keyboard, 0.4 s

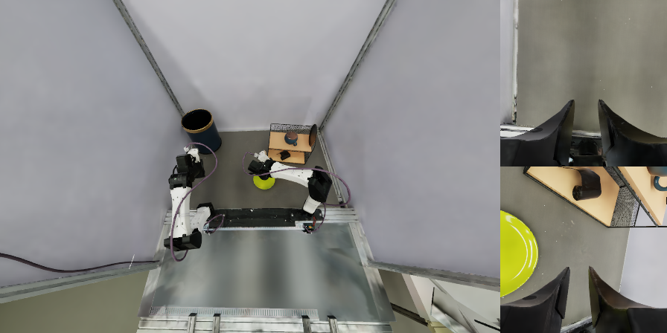R 132 797 437, 37 58 73, 74 -66 14, 26. L -322 716 380, -7 71 70, 100 1 9, 32. Camera 962, -4 87 49, 100 4 0

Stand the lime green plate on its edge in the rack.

R> a41 f35 s24 k5 q6 l6 L> x1
